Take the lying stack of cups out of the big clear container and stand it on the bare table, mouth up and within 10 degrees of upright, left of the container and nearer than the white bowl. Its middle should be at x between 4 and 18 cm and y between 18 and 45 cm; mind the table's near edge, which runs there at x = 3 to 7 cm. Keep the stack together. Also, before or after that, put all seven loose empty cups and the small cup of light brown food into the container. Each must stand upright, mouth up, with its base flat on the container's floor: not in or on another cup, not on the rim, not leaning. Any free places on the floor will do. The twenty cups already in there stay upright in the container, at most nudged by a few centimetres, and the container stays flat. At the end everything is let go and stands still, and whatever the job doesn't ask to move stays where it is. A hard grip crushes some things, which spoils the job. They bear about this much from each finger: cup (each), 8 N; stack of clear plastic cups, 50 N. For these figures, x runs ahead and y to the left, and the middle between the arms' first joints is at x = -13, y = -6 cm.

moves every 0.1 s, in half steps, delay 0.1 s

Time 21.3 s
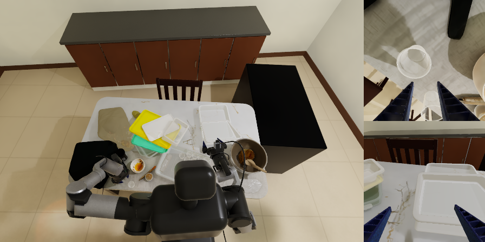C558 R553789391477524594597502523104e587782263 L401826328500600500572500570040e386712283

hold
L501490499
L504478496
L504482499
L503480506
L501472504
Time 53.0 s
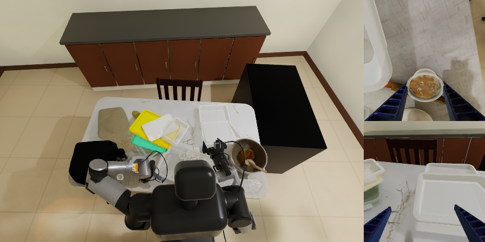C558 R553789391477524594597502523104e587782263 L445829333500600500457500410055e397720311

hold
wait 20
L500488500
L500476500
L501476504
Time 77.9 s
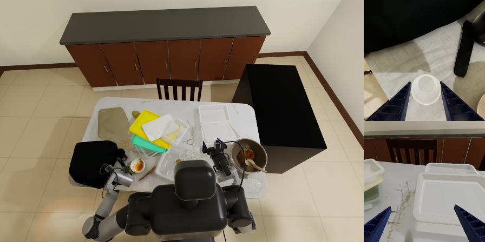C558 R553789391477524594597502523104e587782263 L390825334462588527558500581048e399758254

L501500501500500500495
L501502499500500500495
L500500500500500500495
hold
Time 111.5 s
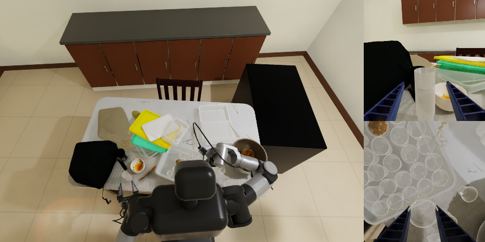C558 R544799350481597517572502569041e612744321 L412799319476475594597500524070e428758220

R408498553497504511500e430512560
R392498556495504510500e414506566
R382496554495502507500e400498568
R378494550e389486565
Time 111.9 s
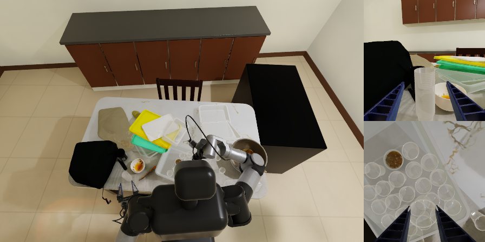C558 R524799360475596514573509567041e597746333 L412799319476475594597500524070e428758220

R379494541499498499500e383476559
R386492532500496494500e381468547
R398492527505496490500e386464535
R412494522506498489500e398462524
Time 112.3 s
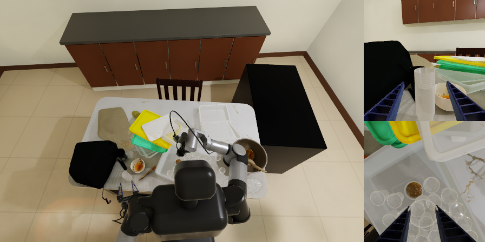C558 R500798368476596513572508569041e575742343 L412799319476475594597500524070e428758220

R431494516508498491500e416466514
R451494511506500492500e437474505
R471496507504500496500e462484502
R488498505e484492501
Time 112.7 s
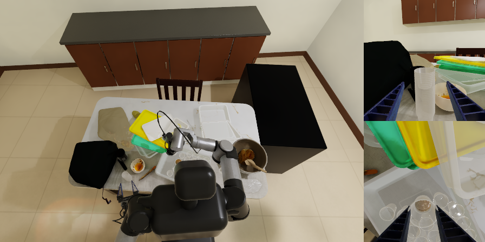C558 R487797370482597517571501570041e559736346 L412799319476475594597500524070e428758220

R497500503
hold
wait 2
R499524501
R501548501
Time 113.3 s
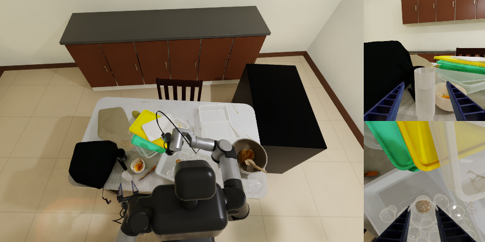C558 R486797371482597518571500570041e558735346 L412799319476475594597500524070e428758220

R506562497
R503560497
R501562499e500518494
R501562499e497516494
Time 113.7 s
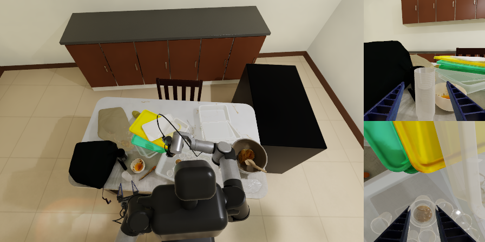C558 R486808371482597518571500570041e558740345 L412799319476475594597500524070e428758220

R504560499
R503560497
R503550497
R503540497
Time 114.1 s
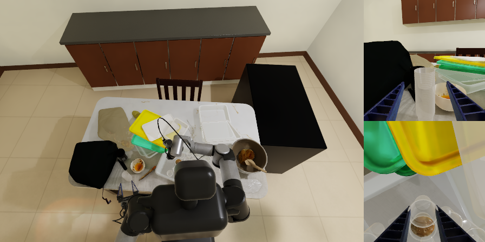C558 R487820371482597518571500570041e558744343 L412799319476475594597500524070e428758220

R501526499
R501518499
R500508500500500500507
R500504500500500500507
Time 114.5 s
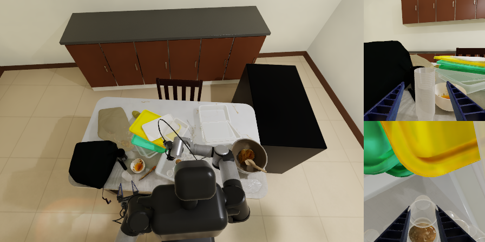C558 R487825371482597518571500570042e558746342 L412799319476475594597500524070e428758220

R499502499500500500505
hold
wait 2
R501490499
R501478499
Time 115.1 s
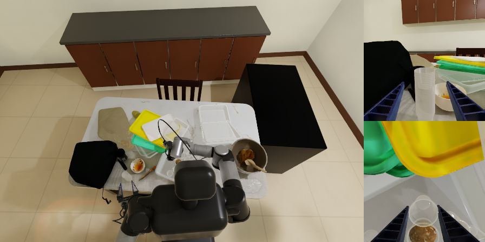C558 R487825371482597518571500570047e557746342 L412799319476475594597500524070e428758220

R500456503
R500440503
R521430473500500500508
R543428440500500500508
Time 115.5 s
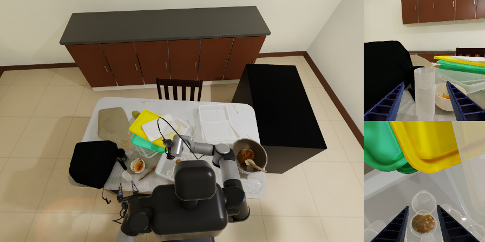C558 R488816369483597518572500570049e559743344 L412799319476475594597500524070e428758220

R528456456500498500505
R505486485e511486503
Re503488503
R503498503
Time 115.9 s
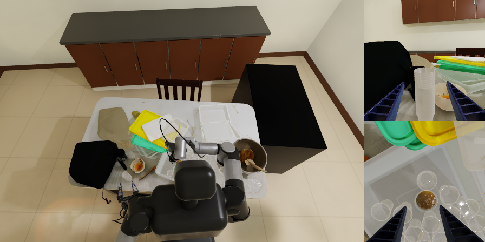C558 R492809362483597517571500570055e565740345 L412799319476475594597500524070e428758220

hold
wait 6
R512500505500508503500e514504498
R549502518494530505500e549518491
R603508534490558509500e590532478
